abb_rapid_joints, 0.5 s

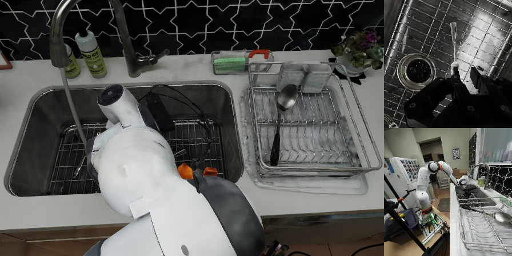R joints -5 25 -19 -115 -6 138 -86, 541 -271 173, -9 -20 -98, -93 38 1, 26. Camera 164 -28 1009, 34 -40 -85, -76 -66 0
MoveAbsJ [-4.6,24.7,-19.2,-114.6,-5.6,137.9,-86.4], vmax, fine, tool0;
g_MoveTo 26.4;

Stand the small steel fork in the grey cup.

MoveAbsJ [-5.2,25.8,-18.8,-115.4,-6.1,141.0,-88.6], vmax, fine, tool0;
